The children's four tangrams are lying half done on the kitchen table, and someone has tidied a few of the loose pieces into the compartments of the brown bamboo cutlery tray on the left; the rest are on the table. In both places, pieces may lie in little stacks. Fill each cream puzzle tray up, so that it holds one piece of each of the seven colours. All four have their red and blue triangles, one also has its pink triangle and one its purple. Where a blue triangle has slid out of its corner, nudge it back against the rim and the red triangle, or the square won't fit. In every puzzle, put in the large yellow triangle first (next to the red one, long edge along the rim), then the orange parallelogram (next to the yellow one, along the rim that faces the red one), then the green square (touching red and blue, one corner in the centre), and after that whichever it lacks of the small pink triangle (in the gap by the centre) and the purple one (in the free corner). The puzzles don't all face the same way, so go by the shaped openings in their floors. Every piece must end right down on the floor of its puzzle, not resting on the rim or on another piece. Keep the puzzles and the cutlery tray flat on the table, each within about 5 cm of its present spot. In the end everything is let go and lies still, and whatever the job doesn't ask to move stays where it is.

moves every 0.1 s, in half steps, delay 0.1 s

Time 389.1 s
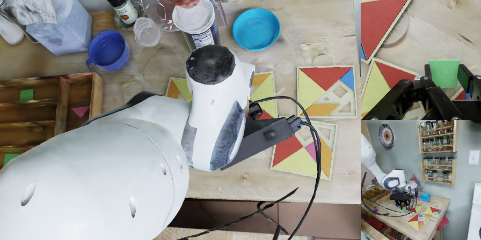C568 R484704305500600497409499459041e455554232

R597508505505484498490
R577506505506486497490
R582508503505486496490
R587508504505486496490
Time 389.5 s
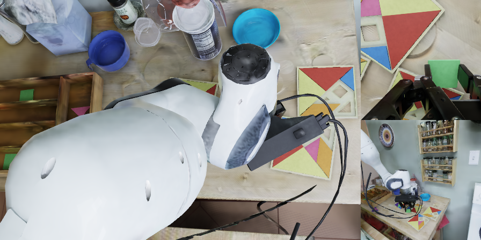C568 R495705304499600498410498456041e456555237

R585508503505488496490
R592510502505488496490
R590510501504488497490
R577508501504488497490
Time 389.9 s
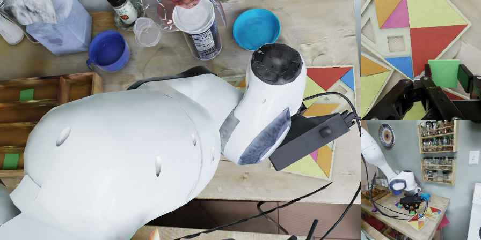C568 R506706304499600499412499453041e456557243

R568508500502488496490
R556508501501490498490
R546508502501490498490
R535506503502492501490
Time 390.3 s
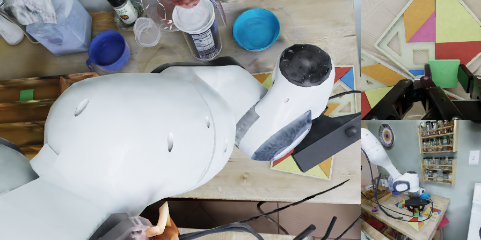C568 R516707304501600499413500452041e456559248

R529508502502492501490
R522508501502492501490
R522508501502492501490
R521508500502492501490
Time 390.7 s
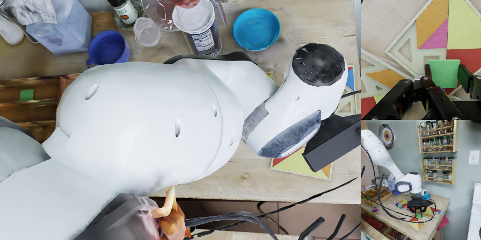C568 R520708304501600499413500451041e457560252

R517506502502492501490
R512508502502494501490
R508512502502494501490
R506510501502494501490
